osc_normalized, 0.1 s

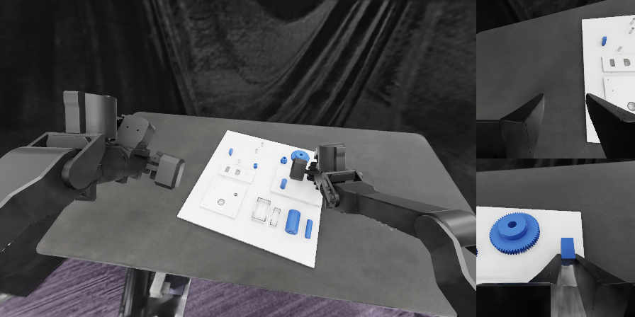R 541 -186 33, 77 -15 -62, -18 -98 0, 9. L 410 258 194, 69 -3 -72, -19 -97 -14, 42. Camera 131 31 555, 63 7 -77, 10 -99 -1

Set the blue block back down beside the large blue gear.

[-0.001, -0.002, -0.011, 0.000, 0.000, 0.000, 1.00, -0.002, 0.036, -0.001, -0.054, -0.035, 0.088, 0.02]
